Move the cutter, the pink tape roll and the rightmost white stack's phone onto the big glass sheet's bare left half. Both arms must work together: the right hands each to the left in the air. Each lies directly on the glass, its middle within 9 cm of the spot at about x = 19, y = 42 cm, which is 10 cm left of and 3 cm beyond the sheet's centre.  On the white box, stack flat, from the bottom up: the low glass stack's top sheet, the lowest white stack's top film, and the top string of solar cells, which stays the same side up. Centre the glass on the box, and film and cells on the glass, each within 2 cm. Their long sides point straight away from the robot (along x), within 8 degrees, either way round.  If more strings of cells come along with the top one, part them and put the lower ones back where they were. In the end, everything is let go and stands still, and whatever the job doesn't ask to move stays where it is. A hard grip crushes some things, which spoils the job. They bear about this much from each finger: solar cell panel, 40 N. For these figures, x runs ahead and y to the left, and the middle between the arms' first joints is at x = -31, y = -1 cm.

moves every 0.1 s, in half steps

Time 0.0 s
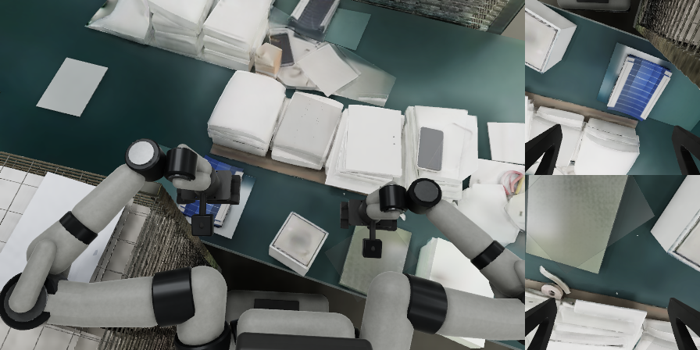C568 R567746314505600498401505509090e620679252 L472710322505600501400505505089e409659263

R494502494496502504500e500498500
R480510475487508513500e500494496
R458514451476518526500e501486492
R441516434467530538500e501478486
R433510425457542545500e501472482
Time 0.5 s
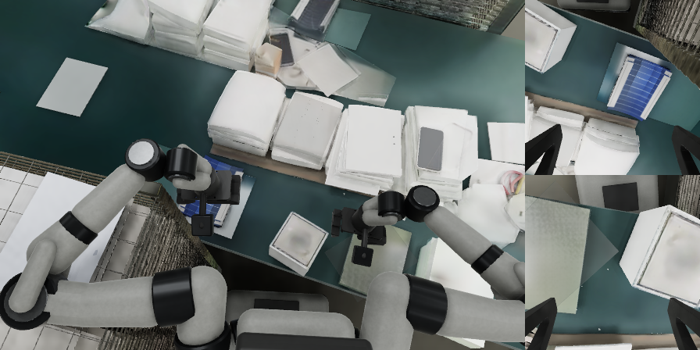C568 R556748303480596480404485524090e620676251 L472710322505600501400505505089e409659263

R427504425449556548500e499468480
R431498439445572548500e496464478
R445492464445586542500e496458474
R469500486444598534500e494454472
R498518500443606522500e490454471
